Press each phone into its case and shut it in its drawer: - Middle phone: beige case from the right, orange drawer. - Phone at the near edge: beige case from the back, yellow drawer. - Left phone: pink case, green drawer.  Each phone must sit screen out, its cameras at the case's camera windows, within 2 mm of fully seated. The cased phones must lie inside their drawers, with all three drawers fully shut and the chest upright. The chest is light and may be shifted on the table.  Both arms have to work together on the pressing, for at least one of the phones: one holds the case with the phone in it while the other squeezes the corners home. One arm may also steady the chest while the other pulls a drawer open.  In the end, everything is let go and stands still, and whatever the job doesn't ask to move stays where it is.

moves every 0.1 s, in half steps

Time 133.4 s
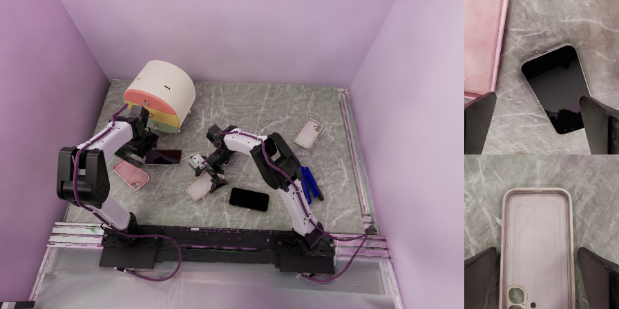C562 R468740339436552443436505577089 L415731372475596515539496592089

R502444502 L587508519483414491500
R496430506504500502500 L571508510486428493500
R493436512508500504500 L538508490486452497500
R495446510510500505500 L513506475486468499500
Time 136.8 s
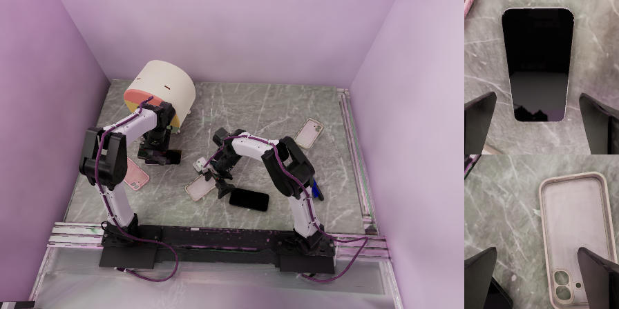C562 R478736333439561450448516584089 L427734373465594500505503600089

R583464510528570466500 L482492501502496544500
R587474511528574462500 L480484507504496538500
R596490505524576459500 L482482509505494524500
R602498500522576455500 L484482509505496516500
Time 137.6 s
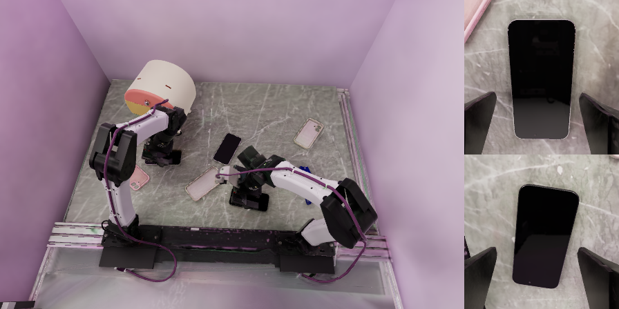C562 R508735330455590499512507599089 L426734373449586500505503600089

R544496504511536481500 L494518508
R524498507507522490500 L494524506
R510498507508512496500 L494526502
R502496508508508498500 L492524502
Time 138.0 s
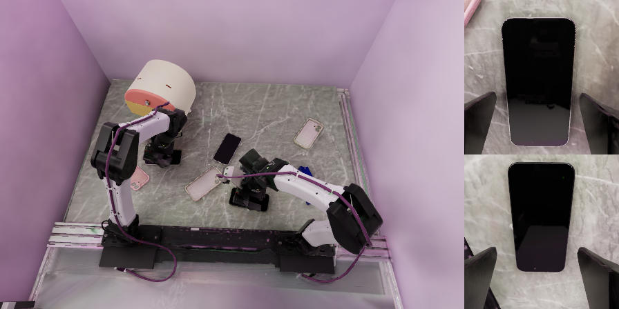C562 R513736330462592504522504597089 L426738373449586500505503600089

R500494508506504500500 L492516502
R498494508506504502500 L494506504
R498494508506502502500 L494500504
R498494508506502502500 L492498502
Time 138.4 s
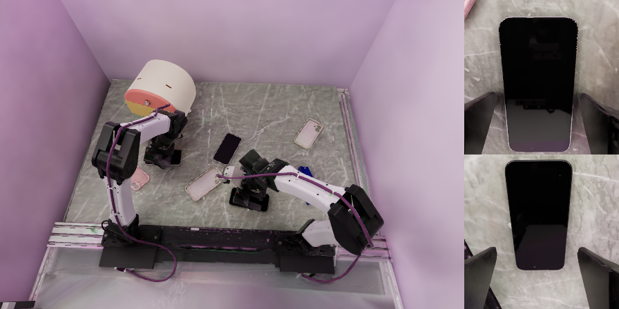C562 R513736331463593507524503597089 L426740373449586500505502600089

R496496506 L492498502
R496500504 L494498502
R496500502 L494498500
R496500502 L496498500
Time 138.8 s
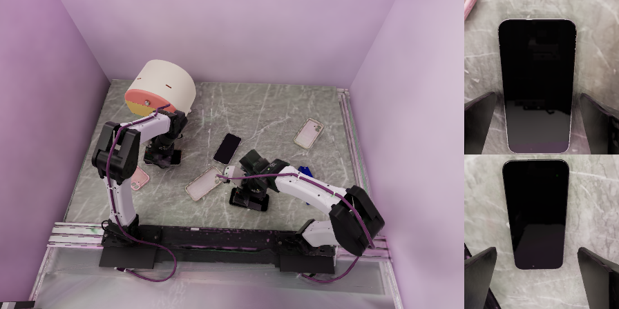C562 R513735331463593508524502597089 L425740374449586501505502600089

R496500502 L496500500
R496500502
hold
hold
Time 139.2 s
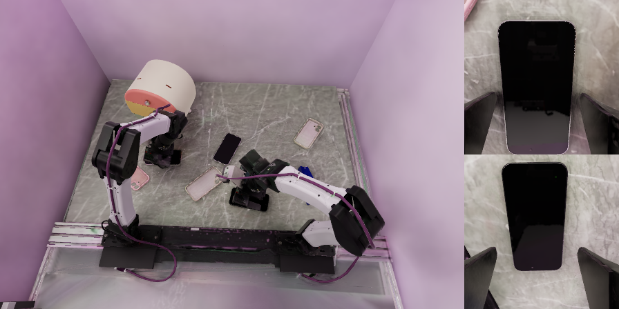C562 R513735331462592508524501597089 L425740374448586501504501600089

hold
hold
R490514501498498502500 L500500498498500500468
R482528503 L500500498498500500468
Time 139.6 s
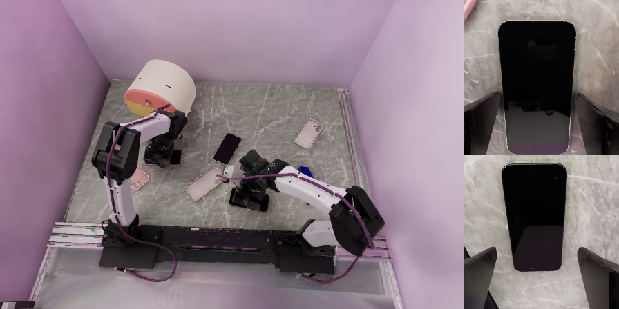C562 R512736332462592509524501597089 L425740374448585501504501600077

R482536501 L500498500498500500476
R486538499498498500500 L500498498498500500487
R490532501 L500498498498500500487
R490526503 L502498498498500500487
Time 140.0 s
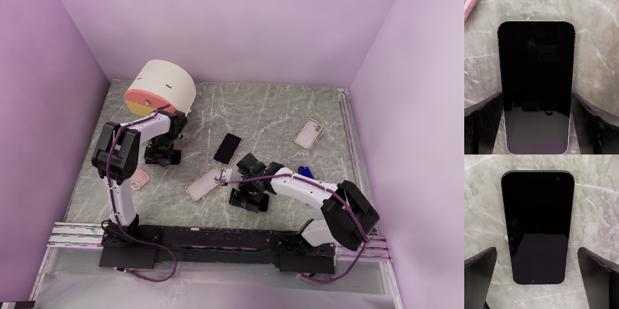C562 R511741331462592508523501597089 L425740374448585501504501600072

R492528504 L500478496
R496530502 L498456494496500500490
R498522500 L498436496
R498514500 L500418504502502498490
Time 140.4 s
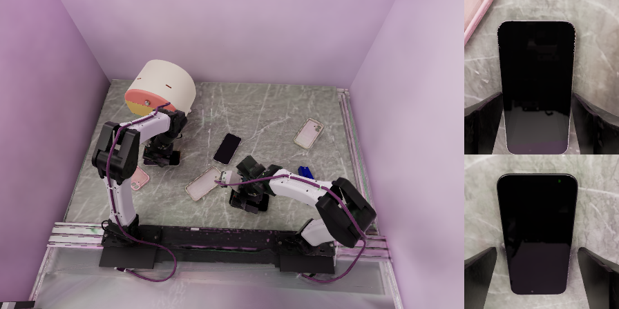C562 R511744331462592508523501597089 L424738372447585498504505600072

R496506502 L480426497506522498490
R498504500 L457438488510540495490
R500504498 L428452472510558495490
R500506498 L406468467510570497490
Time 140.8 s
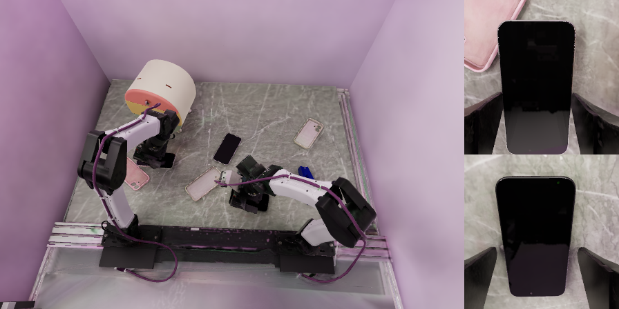C562 R511744332461592509523501597089 L418731366449586504518506598072

R500506498 L402480471510578499490
R500504498 L409488479512584499490
L417490490514582499490
L426490498516582499490
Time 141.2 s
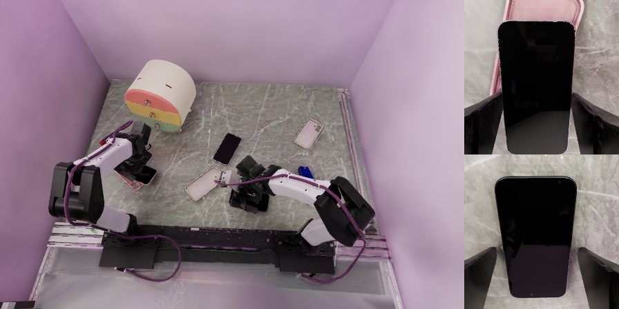C562 R511745331462592508523501597089 L401732356454587517547508588072

L451502511516564497490
L471512520516548497490
L492508532516534497490
L502500538516522497490
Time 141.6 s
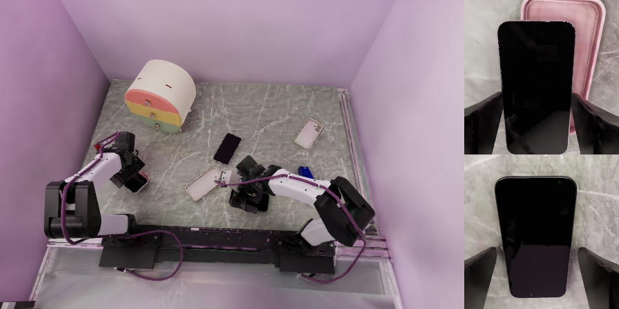C562 R511745331462592508523501597089 L395736353459588524563509577072

L504488542518514497490
L504486540518510497490
L504486536518508497490
L504486534518508497490
